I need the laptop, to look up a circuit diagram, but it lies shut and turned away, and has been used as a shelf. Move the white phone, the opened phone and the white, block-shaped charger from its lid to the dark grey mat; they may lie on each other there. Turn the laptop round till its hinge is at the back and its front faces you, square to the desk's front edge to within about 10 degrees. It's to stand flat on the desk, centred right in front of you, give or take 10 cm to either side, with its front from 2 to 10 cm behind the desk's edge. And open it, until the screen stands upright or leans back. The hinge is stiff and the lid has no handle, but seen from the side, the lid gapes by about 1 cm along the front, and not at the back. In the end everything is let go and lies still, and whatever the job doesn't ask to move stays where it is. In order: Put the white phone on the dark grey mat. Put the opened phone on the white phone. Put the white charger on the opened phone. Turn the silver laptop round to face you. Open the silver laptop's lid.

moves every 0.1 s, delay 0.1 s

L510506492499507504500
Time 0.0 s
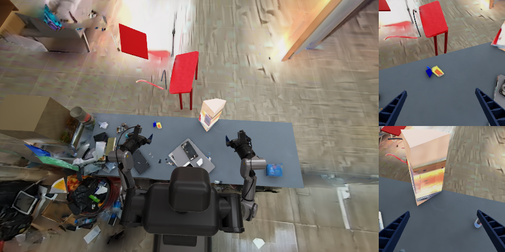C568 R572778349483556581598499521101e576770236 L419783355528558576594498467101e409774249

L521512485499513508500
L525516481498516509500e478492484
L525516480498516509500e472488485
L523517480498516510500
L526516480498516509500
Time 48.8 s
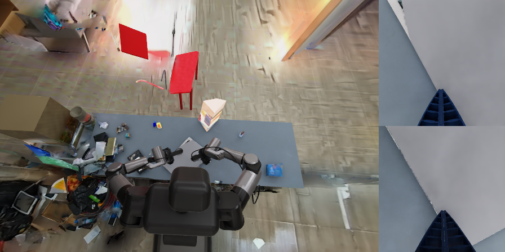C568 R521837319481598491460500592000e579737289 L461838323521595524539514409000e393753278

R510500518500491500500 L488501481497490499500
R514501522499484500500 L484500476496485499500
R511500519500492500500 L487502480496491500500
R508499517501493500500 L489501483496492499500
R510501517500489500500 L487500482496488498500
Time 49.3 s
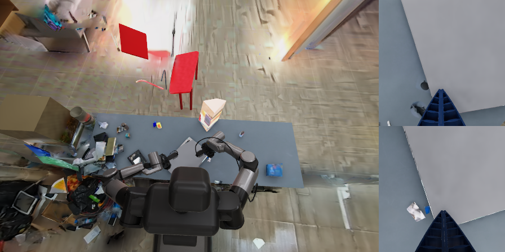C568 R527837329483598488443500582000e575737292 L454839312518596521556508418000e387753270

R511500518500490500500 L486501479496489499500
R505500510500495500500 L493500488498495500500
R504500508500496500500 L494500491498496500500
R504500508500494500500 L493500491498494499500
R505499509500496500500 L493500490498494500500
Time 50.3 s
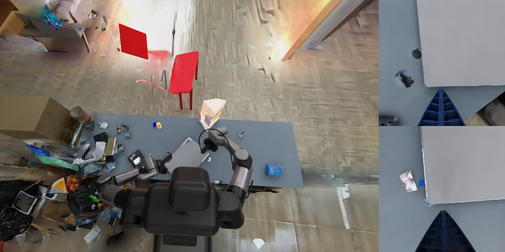C568 R533838338486598485427500568000e567738295 L446839302515597518573501432000e382752261

R502499504499497500500 L497500495499497499500
R500499503 L498500496
hold
hold
hold
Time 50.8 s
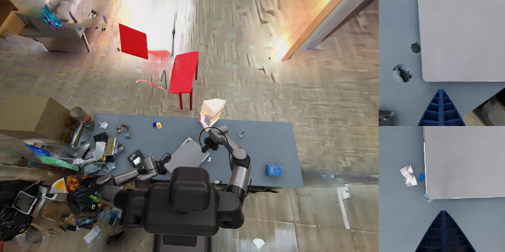C568 R534838340487598484424501565000e564738296 L446840300515597517575500434000e382752260

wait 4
R497511499 L501510501
R495522499 L501521501
R493520495 L503520501
R494513492 L505512503
R495507493 L506504506
R495504492 L506499507
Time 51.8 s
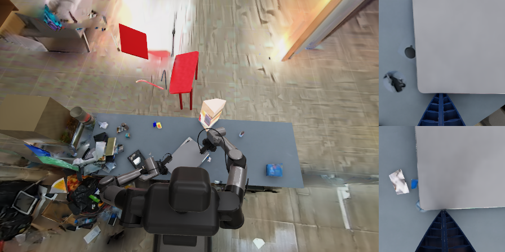C568 R531844339487598484425500566000e560741296 L447846301515597517576499435000e384755260

R498502492500502500500 L504498507500502501500
R499502490500503500500 L503498509501504500500
R500502486499504501500 L503498513501506499500
R501502483498506501500 L502497516501507499500
R502503482498506501500 L502496519502507499500
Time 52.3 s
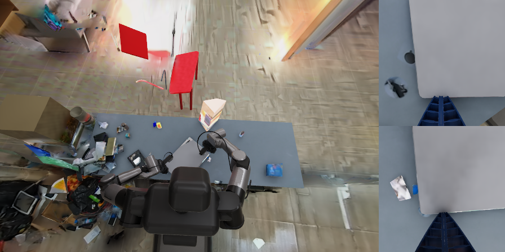C568 R531844336486598487429499570000e565741294 L447847303515598514571499430000e385755263

R501503482499506501500 L503496519503507499500
R500503481499506500500 L504496519503507499500
R500502481498506500500 L505496519502507498500
R499502482498506501500 L505496520502507498500
R498502482499506502500 L506495520503507498500
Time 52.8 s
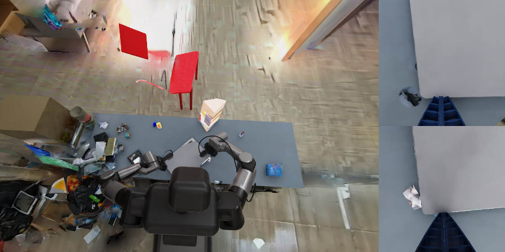C568 R534844331485598489439500579000e573740291 L445847308516598511562499422000e386753268

R497502481499506501500 L507495519503508498500
R497502481498506501500 L507495519502508498500
R496502481498505502500 L508496519502507498500
R496501482499506502500 L508496519502507498500
R496501482499506501500 L509496517502508498500
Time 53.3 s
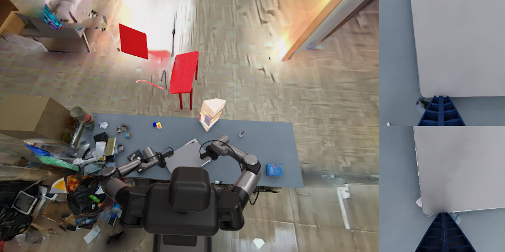C568 R535844325483598491450500586000e580739287 L444847315517598510552499415000e387751273

R495501482499506501500 L510495518502507498500
R495502481499506502500 L511495517502507498500
R494501481499505502500 L511495518502508497500e508502508
R494501482498506501500 L512496517502508497500e508503508
R493501483499506502500e507505490 L513496517502506498500
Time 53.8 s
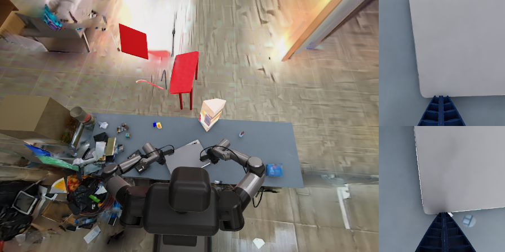C568 R536844319483598493461500592000e585738283 L445847320518598507540499408000e389750277

R493501483499506502500e508505489 L513495517502507498500
R492500482499506502500 L513495516501508497500
R491499484499506502500 L513496515501508497500
R491499484499506502500 L514496515501507498500
R491500485500506502500 L515496515501507498500
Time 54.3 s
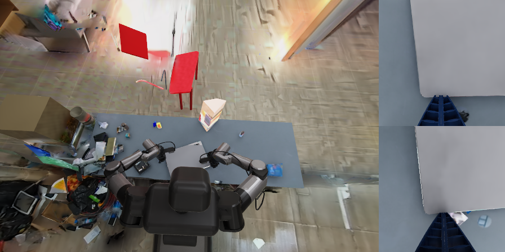C568 R536844313482598495473500596000e589739279 L446846327519598505528499404000e393750281

R490500485500506502500 L515496515501508497500
R489499484499506503500 L515496514501508497500
R489499484499506503500 L515496514501507498500
R489499486500506502500 L516496513501507498500
R488498486500506502500 L516496512501507498500
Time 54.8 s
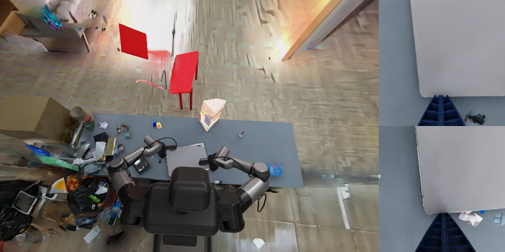C568 R535844307482598497485500599000e591739276 L447846332520598503516499401000e397750286

R488498486500506503500 L517496512501508497500
R488498487500505503500 L517497511500507497500
R489498492500503503500 L515497508500504498500
R489498493500503502500 L514496506501504498500
R490498494500504502500 L514497505500505498500
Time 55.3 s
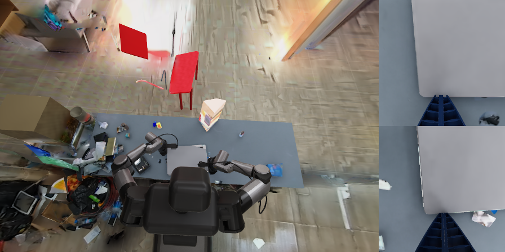C568 R534844302482598499495500600000e593740273 L450846337520598501506500400000e402750290

R489498492500503503500 L515497506500505497500
R489498493500502503500 L515496506501504497500
R489498493500502502500 L515496505501503498500
R489498493500503502500 L515497506500504498500
R489498494500501503500 L514497504500504498500
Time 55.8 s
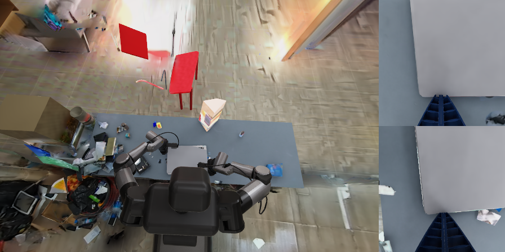C568 R533844300482598500502500600000e594741271 L451846339520598500500500400000e405750291

R490498496 L513497502500501497500
R491498498 L512497500
R491498499 L512497500
R491498499 L512497500
R491498499 L512497500
R491498499 L512497500
R491498499 L512497500
R496497499 L504494500502502498500
R501496499 L497491500503502498500
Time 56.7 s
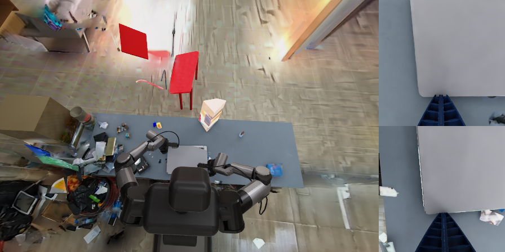C568 R533844299481598500502500600000e594741270 L451846340521598499498500400000e404749292

R509490499500501502500 L497479500509503497514
R516484499 L497469499515505498506
R524480501500502499514 L502476486517506498510
R526477503500503499507 L508486474517506498507
R518484504 L506496476510505499506
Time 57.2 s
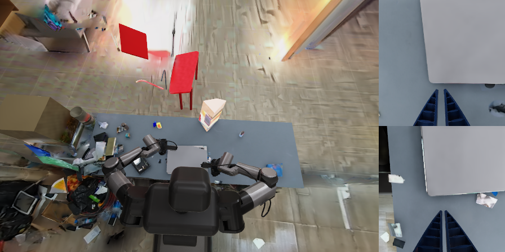C568 R540837299480598500504501600006e599734268 L452834338525594521492524403011e391745284

R520487506501502499510 L506497475510505499516
R525484508501502500513 L509494472515505499515
R522488508501502499507 L508499472509504499508
R521488509500502499518 L508499473509504499516
R526486511500502500518 L509494472515504499516
